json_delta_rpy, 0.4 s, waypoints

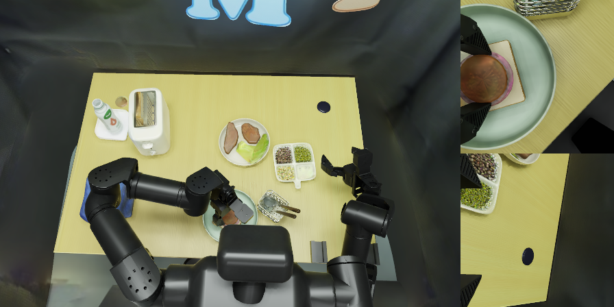R 481 -329 132, 78 24 -58, 29 -96 1, 108. L 251 58 42, -10 -9 -99, -70 71 0, 66. Camera 14 31 1256, 37 2 -93, 3 -100 -1

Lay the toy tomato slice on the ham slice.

{"left": {"position": {"x": -0.9, "y": 0.5, "z": 16.8}, "rotation": {"roll": 0.1, "pitch": 0.6, "yaw": 0.2}, "grip": 0.93}}
